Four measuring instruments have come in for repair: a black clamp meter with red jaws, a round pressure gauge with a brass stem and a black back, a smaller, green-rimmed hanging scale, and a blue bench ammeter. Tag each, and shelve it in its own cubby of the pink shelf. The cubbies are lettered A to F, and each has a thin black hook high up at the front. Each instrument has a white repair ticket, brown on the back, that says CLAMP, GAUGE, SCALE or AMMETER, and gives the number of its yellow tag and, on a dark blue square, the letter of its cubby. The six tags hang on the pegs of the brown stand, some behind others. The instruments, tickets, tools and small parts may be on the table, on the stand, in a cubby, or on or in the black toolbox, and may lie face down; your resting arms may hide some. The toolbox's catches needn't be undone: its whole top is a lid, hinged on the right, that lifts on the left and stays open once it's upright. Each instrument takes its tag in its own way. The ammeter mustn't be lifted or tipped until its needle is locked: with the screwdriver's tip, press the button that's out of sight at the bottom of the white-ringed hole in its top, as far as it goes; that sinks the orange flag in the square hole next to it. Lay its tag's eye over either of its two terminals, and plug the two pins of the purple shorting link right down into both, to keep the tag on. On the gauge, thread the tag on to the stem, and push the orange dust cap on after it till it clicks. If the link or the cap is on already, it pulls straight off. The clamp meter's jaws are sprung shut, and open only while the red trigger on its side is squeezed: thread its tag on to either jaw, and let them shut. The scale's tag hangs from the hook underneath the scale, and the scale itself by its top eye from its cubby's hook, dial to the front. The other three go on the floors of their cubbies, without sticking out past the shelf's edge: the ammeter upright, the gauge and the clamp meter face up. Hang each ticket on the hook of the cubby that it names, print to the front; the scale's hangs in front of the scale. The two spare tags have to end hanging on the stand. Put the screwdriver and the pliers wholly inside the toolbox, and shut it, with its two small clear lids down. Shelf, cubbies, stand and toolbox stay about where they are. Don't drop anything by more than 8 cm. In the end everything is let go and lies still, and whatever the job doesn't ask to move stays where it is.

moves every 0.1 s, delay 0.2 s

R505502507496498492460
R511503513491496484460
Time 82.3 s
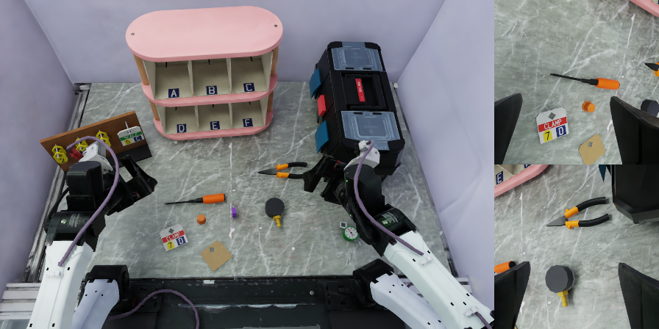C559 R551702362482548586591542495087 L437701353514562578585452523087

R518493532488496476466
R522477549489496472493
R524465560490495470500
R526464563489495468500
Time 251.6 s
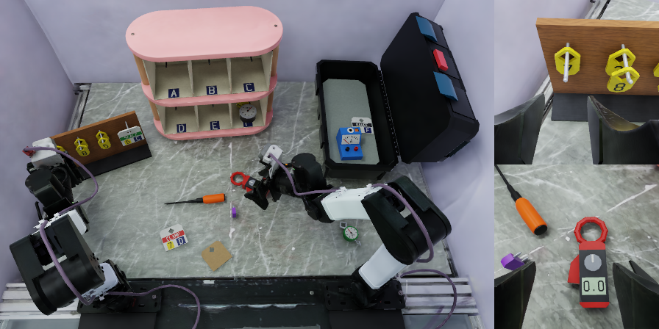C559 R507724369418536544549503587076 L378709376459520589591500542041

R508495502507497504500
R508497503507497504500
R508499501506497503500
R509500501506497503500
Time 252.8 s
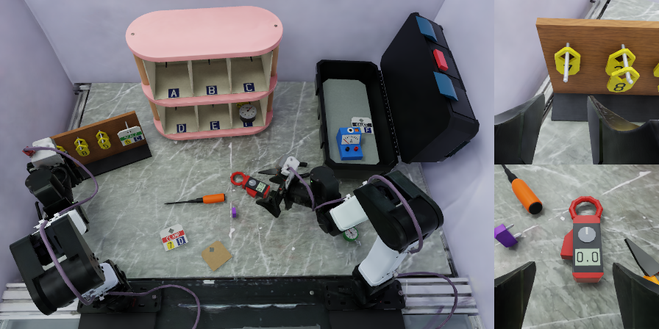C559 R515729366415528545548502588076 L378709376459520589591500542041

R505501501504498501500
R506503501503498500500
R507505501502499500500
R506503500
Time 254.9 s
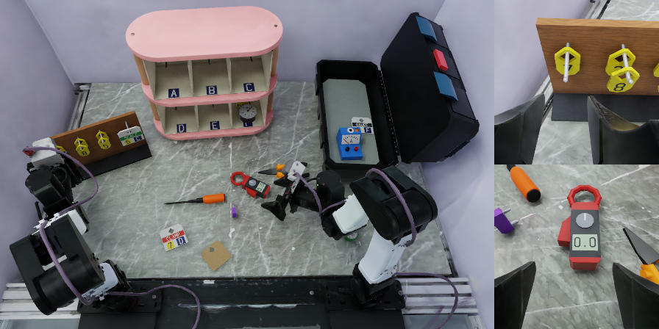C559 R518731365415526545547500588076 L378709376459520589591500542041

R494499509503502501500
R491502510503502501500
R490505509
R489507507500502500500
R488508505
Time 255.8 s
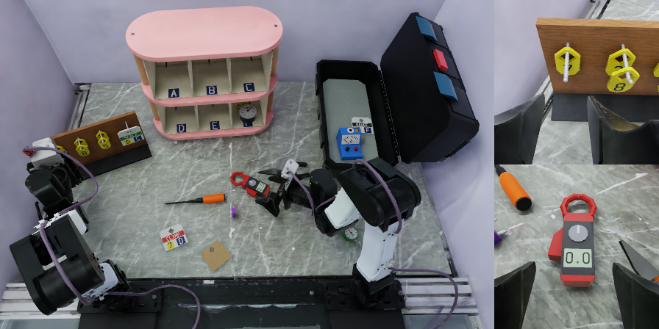C559 R514733369415525546547497588076 L378709376459520589591500542041

R491506502
R491506502
R491506502498501501500
R493505501
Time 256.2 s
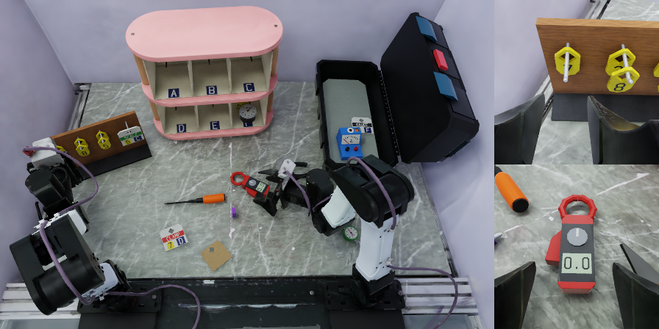C559 R512735370415524546547497588076 L378709376459520589591500542041

R495503500
R497501499
R497501499
R497501499
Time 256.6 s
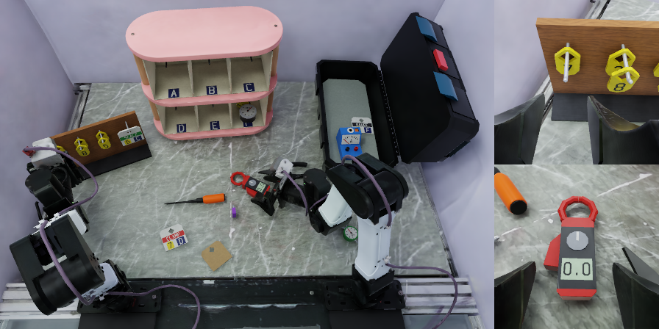C559 R511735371414524546547497588076 L378709376459520589591500542041

R497501499
R498502499
hold
hold
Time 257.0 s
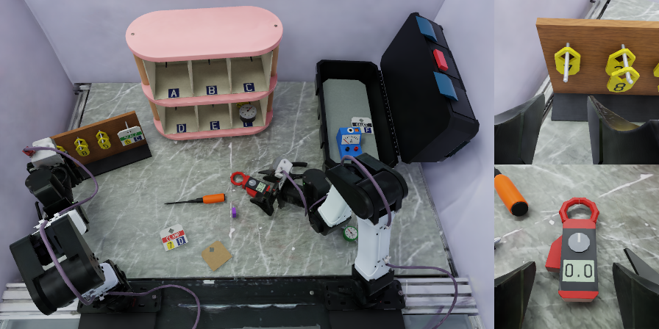C559 R510735371415524546547498588076 L378709376459520589591500542041

hold
hold
hold
hold
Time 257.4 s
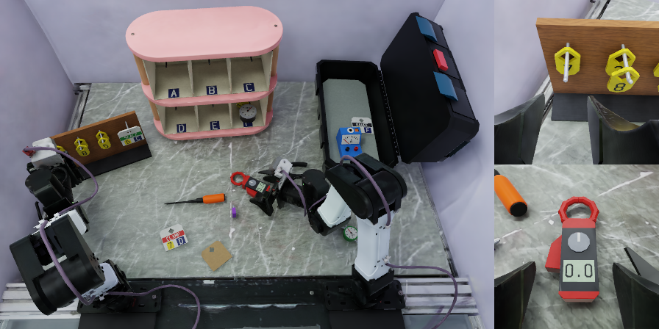C559 R510736371415525547548499588076 L378709376459520589591500542041

R500500499500500500460
R500500499500499500460
R500500499500500500460
R500500499500500499461
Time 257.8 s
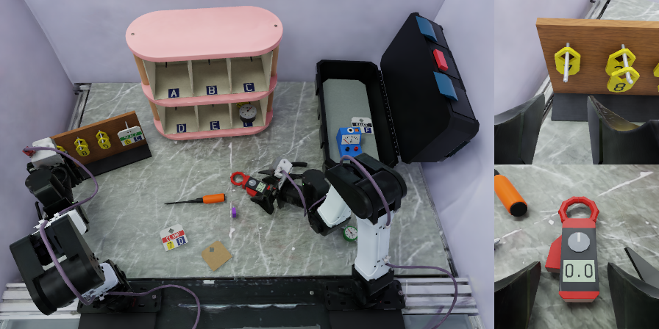C559 R510736371415525547548499588039 L378709376459520589591500542041

R500500499500500499463
R500500499500499500463
R500500499500499500463
R499494492494497500490
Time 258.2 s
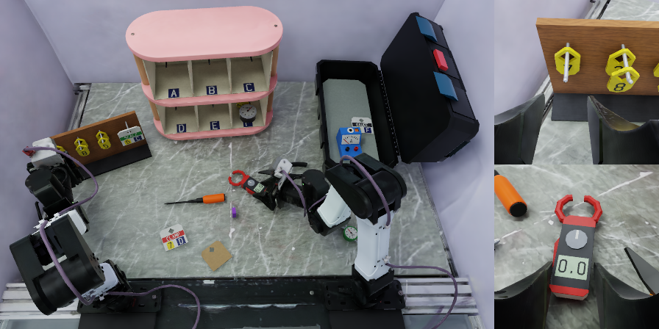C559 R510736371415525547548499588038 L378709376459520589591500542041

R498487486488496501490
R492476479480493503490
R485467474475491506490
R479469469468488508490
R475477464462486509490
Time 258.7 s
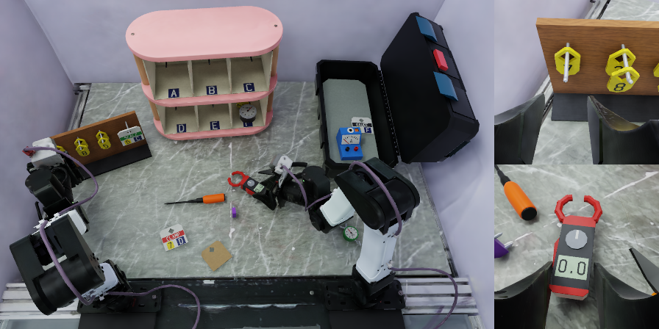C559 R509729368413527542546509589038 L378709376459520589591500542041

R474482461459485510490
R474480461460484511490
R473472464462485513490
R472466467465485514490
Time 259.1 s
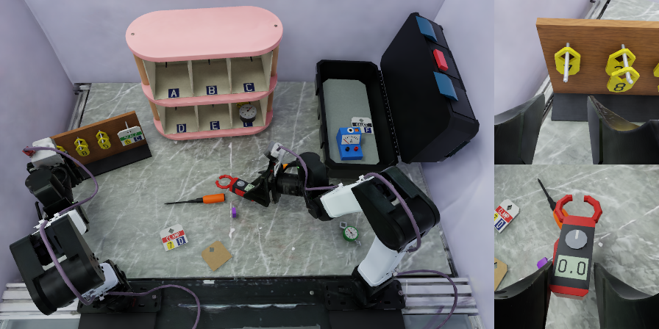C559 R501722361407528524533540585038 L378709376459520589591500542041

R472470470464487513490
R473477470463489510490
R477484472469490507490
R480486474476491505490
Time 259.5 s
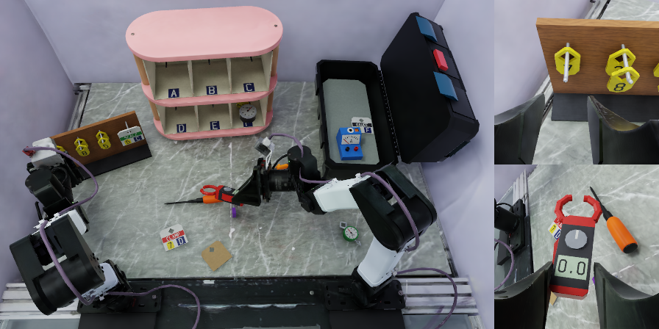C559 R491714352402521504518571568038 L378709376459520589591500542041

R487486483486493505490
R493489491493495504490
R497491497497497503490
R499492499499497503490
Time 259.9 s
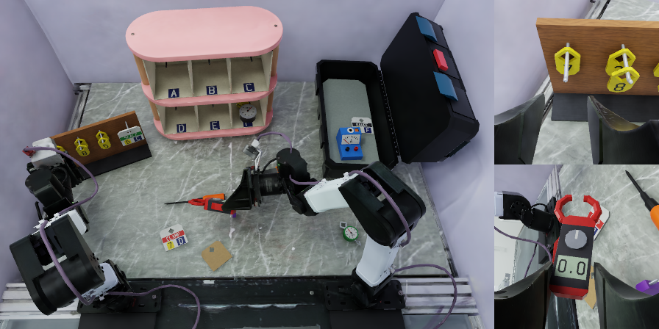C559 R487712347402518496513581557038 L378709376459520589591500542041

R499493499500497502490
R499493499501497502490
R499495500
R500497500
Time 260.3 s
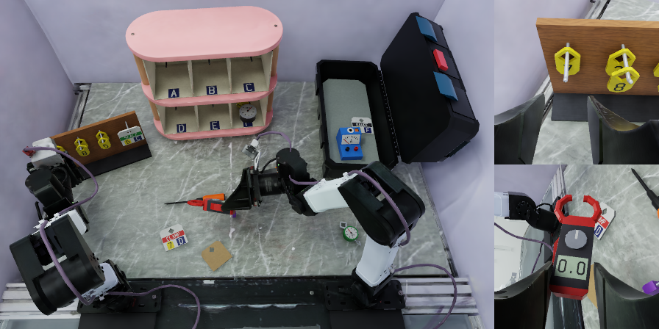C559 R487711347402517495511582556038 L378709376459520589591500542041

hold
hold
hold
hold
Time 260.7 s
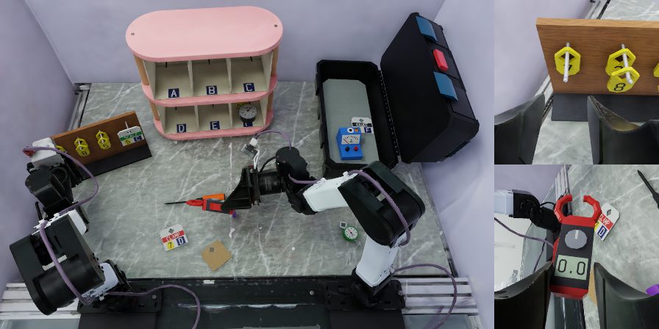C559 R487710346402516493510582556038 L378709376459520589591500542041

hold
L497499505501500501500
L495497510502499502500
L493499514
L492498517502500502500
L491495519503500503500
L492493520503500503500
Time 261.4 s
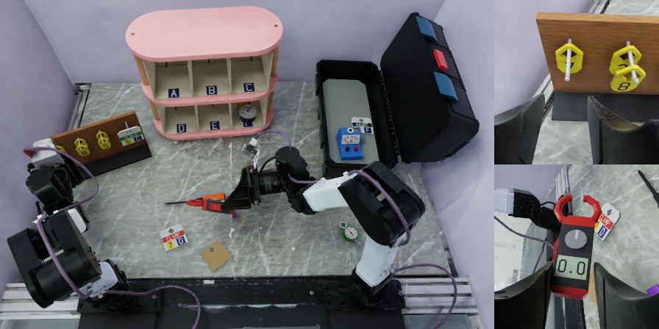C559 R487710346402516493510582556038 L377712377459522588591500543041

L495492516503500503500
L495492515503500502500
L495492514503500502500
L494493515
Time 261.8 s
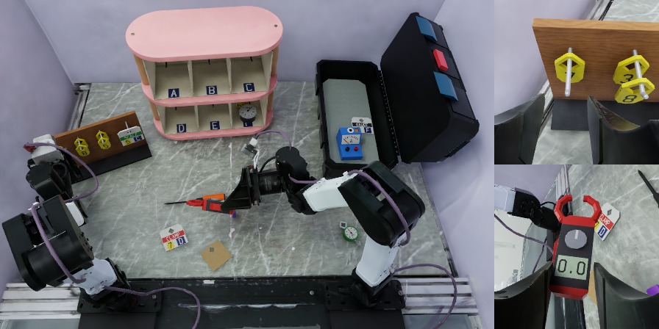C559 R487710346402516493510582556038 L375713380459522588591500542041

L495495515
L496495515
L495494515
L496494513
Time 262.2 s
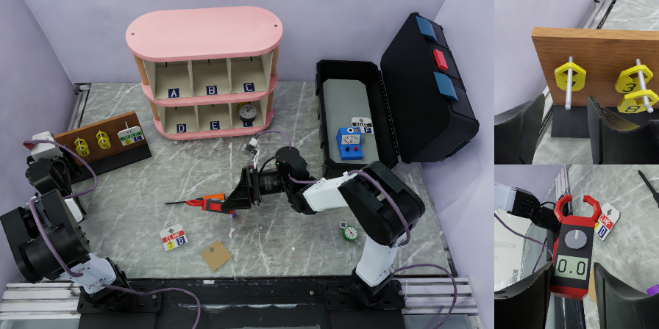C559 R487710346402516493510582556038 L374713383458521588591500542041

L497493510
L499493507
L499493507
L499493507
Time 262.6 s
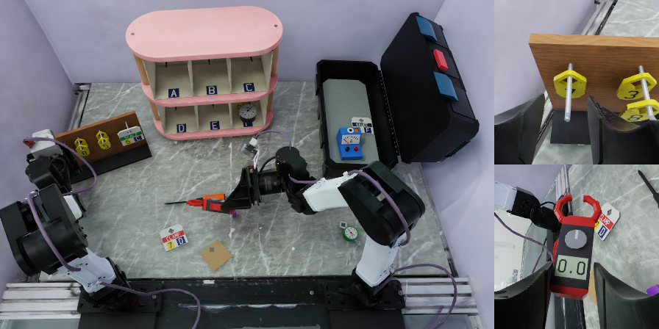C559 R487710346402516493510582556038 L373713384458521588591500543041

L499493507
L500494506
L500496503
hold
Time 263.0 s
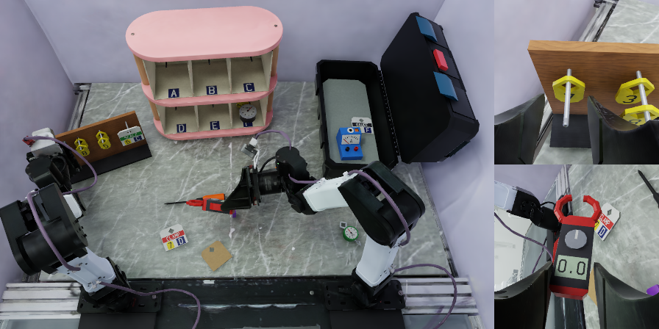C559 R487710346402516493510582556038 L373712386458519589591501542041

hold
hold
L500500500499500500460
L500500500499500500460
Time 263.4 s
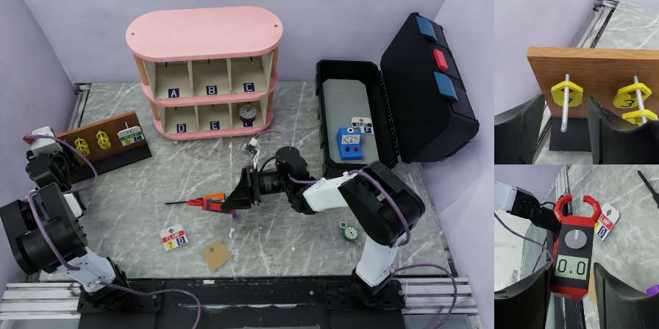C559 R487710346402516493510582556038 L373712386458519589591501542041

L500501500499500500472
L500502499499500500473
L501503499499500499473
L501503499
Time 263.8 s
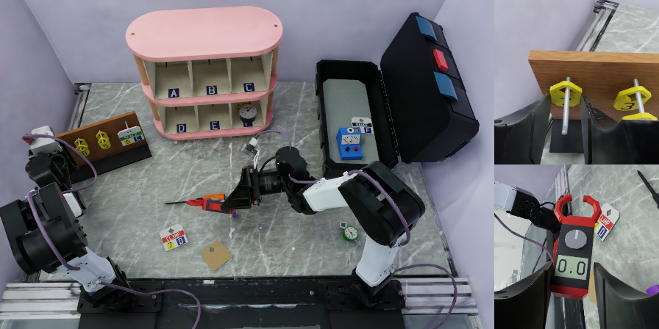C559 R487710346402516493510582556038 L373711386458518589591501543028

L501503499
L501503499
L501502499
L501502499
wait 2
L500498499
L501495499
L501494498
L502493496
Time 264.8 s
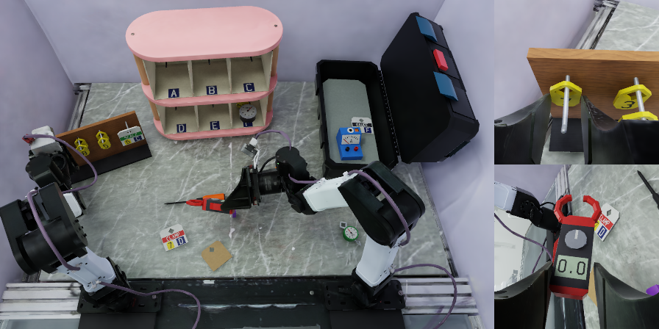C559 R487710346402516493510582556038 L373712386458519589591500542028

L502491495
L501490495
L502491493
L503494491
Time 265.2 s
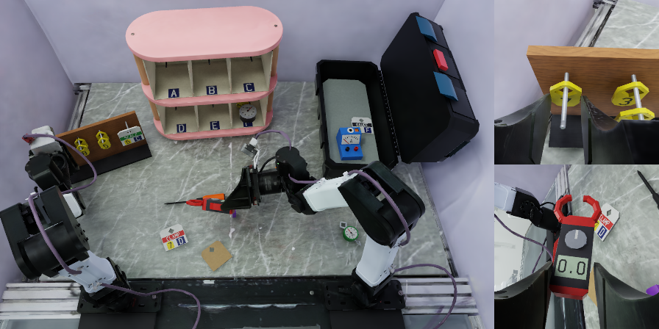C559 R487710346402516493510582556038 L374710385459520589591500542028

L504497490
L506500489
L506503488
L506504488
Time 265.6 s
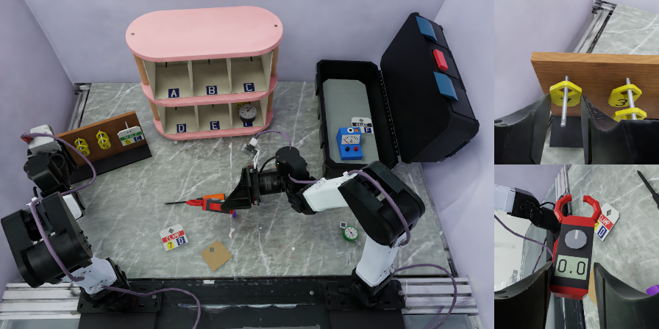C559 R487710346402516493510582556038 L374708384458519589591500542028

L506503487
L505503487499500500490
L505503487
L504502487
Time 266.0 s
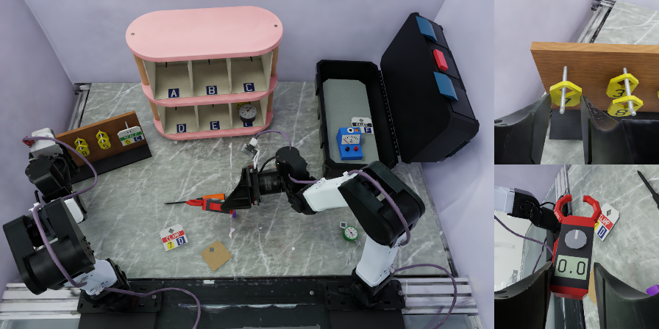C559 R487710346402516493510582556038 L376708382459519589591500542028

L503501487
L503500487
L503500487
L504501487
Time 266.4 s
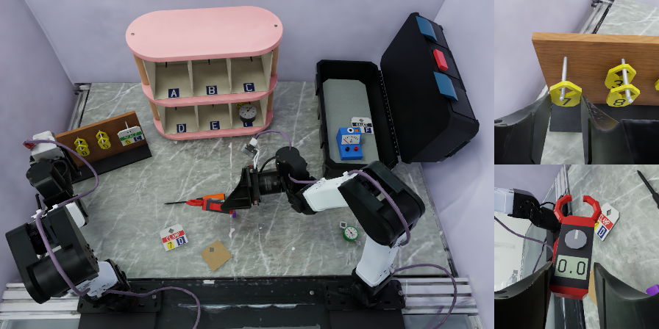C559 R487710346402516493510582556038 L377708379458520588590500543027

L504501488
L504502488
L504503487
L504504488
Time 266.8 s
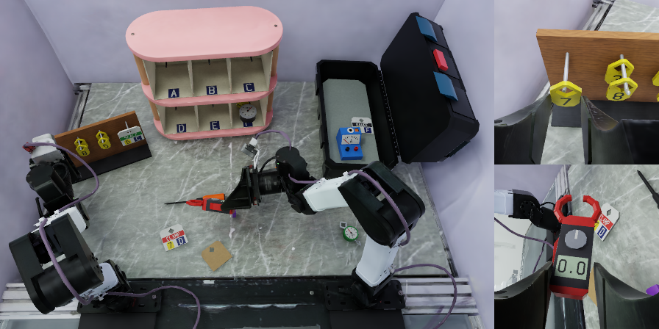C559 R487710346402516493510582556038 L378707377457519588590500543027

L503504490
L503505493
L502506495
L502507495
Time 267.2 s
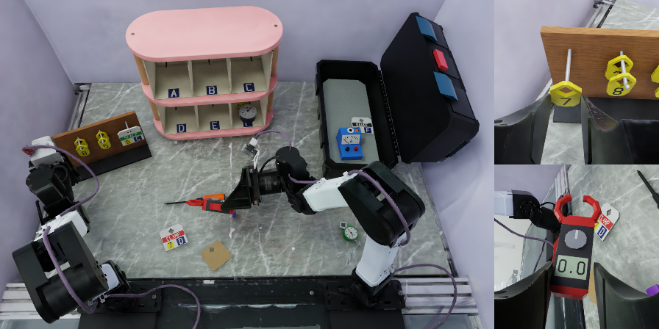C559 R487710346402516493510582556038 L378706375457519588590500544027

L502506495
L502506495
L502504496
L502500499
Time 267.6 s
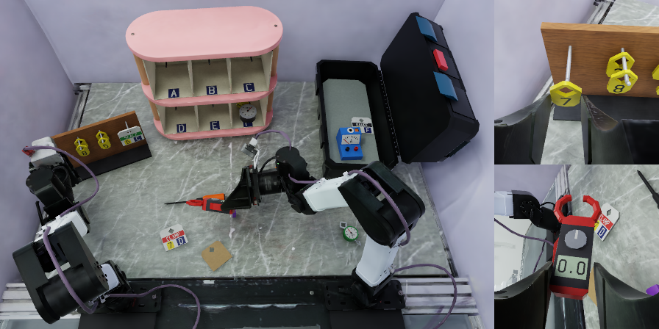C559 R487710346402516493510582556038 L379708374457521588590500544027

L501497500
L500497501
L499498500
hold
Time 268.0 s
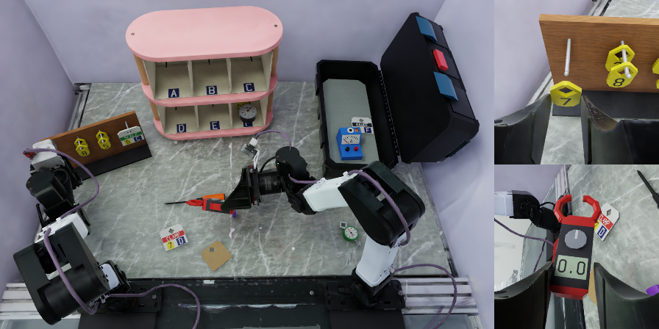C559 R487710346402516493510582556038 L379708374458520589590500543027

hold
hold
hold
hold
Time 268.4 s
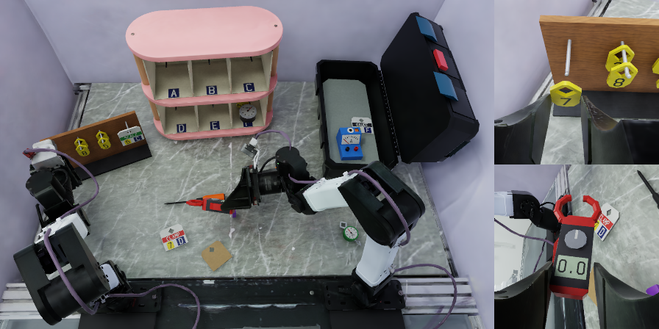C559 R487710346402516493510582556038 L379708374458520589590500543027

L510506489496504503490
L520512477492507504490
L536513472486514511490
L546513473480519515490
L552517476474522519490
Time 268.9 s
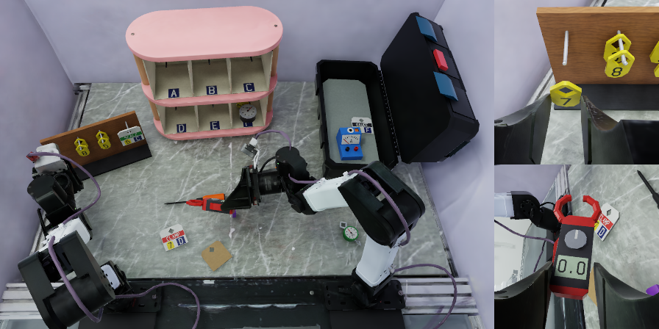C559 R487710346402516493510582556038 L384707368462520590592510537027

L556527476468523520490
L558535474464525521490
L556535472463525522490
L554529471464524522490
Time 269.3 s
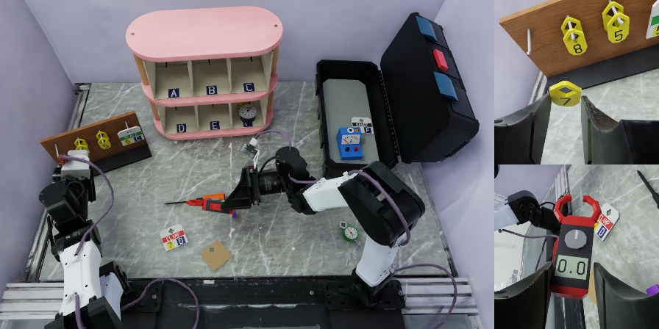C559 R487710346402516493510582556038 L400707364478527594594532512027

L552522471467522521490
L549519470468521523490
L545517469469520525490
L540514470471520527490
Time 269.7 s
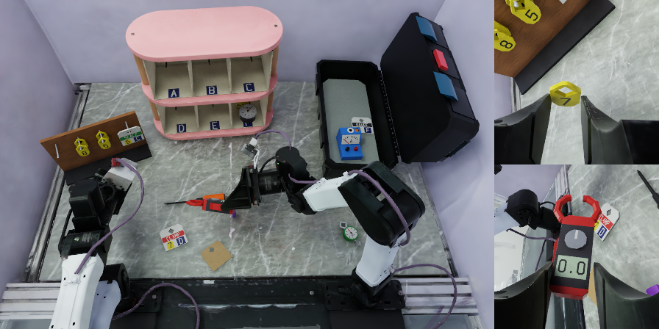C559 R487710346402516493510582556038 L421711358500548588583549473027

L538512472472520527490
L533508478478517524490
L530503483483515521490
L520500488488510516490
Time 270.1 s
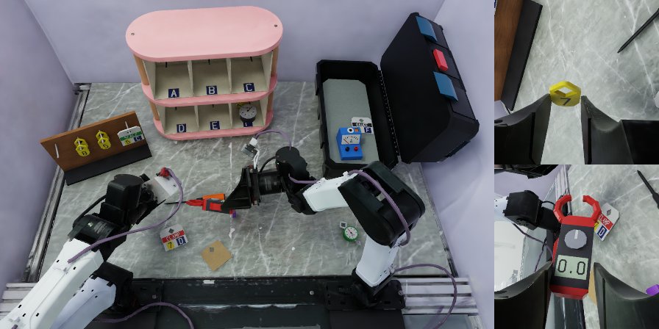C559 R487710346402516493510582556038 L441714351512572569553554435027

L513498490491505512490
L510497492493501509490
L513498492494501508490
L517498491494501507490
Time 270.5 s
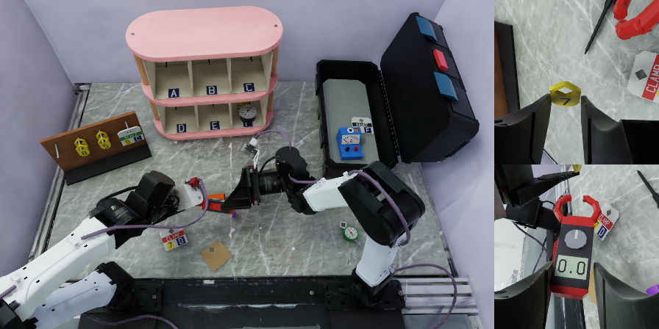C559 R487710346402516493510582556038 L447715349511578561540553425027

L517498492495500507490
L516498492496500507490
L516498493497501507490
L508498494498499506490
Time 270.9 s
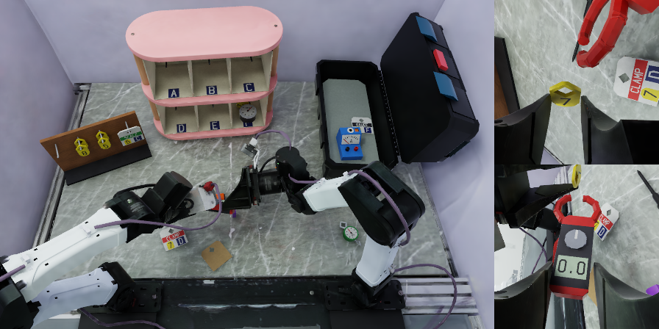C559 R487710346402516493510582556037 L456715347512582556531550420027

L501496497499497505490
L494496498500496504490
L493496499500496504490
L493496499500496504490
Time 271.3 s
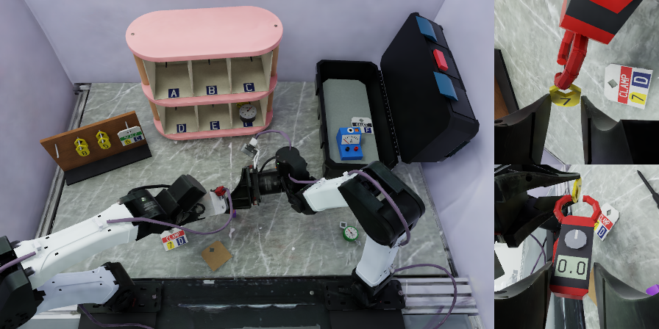C559 R487710346402516493510582556037 L459716346512583555529550418027

L494496499500496503490
L495497499500497503490
L496499499500498502490
L497500499
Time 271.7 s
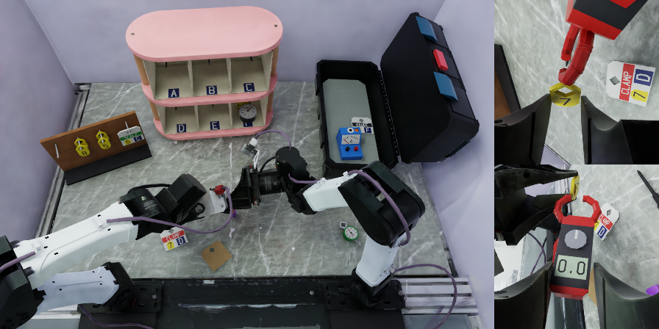C559 R487710346402516493510582556037 L458715346508583555530551419027

hold
hold
hold
hold
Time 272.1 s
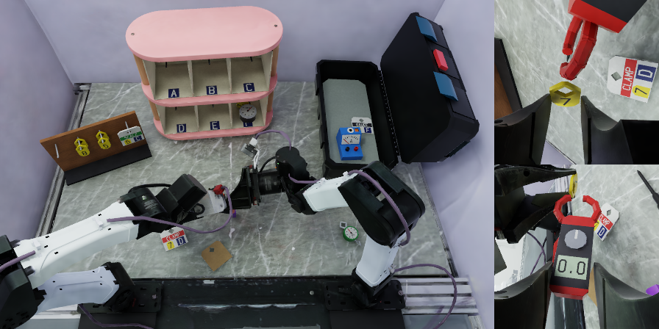C559 R487710346402516493510582556037 L457715345507583555530551419027

L502499501
L502499501
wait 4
L510501504502504495490
L518502509503508490490
L518502508503508490490
L509507504502507493490
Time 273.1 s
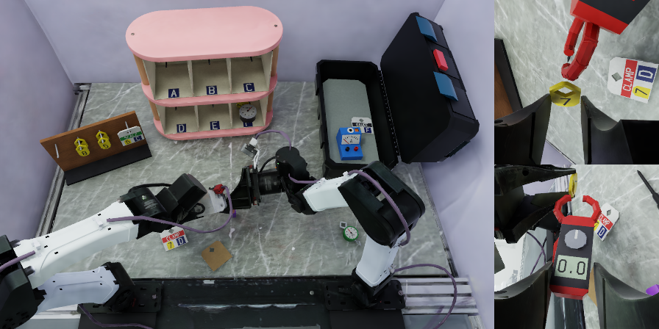C559 R487710346402516493510582556037 L459714347511582556530551420027

L498512500500504496490
L495511499500503497490
L498508499500503497490
L504505500500503497490
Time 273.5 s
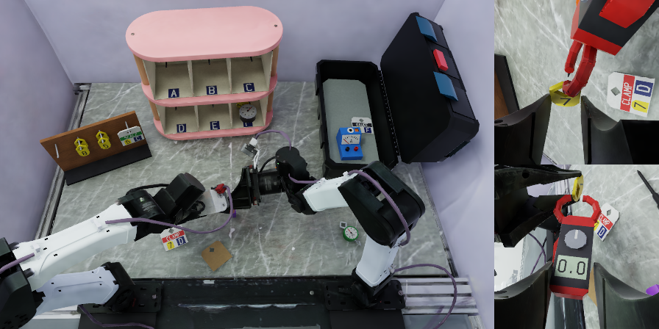C559 R487710346402516493510582556037 L460716347515581557530551419027

L507503500500503497490
L508503499500502498490
L509502499
L510501499
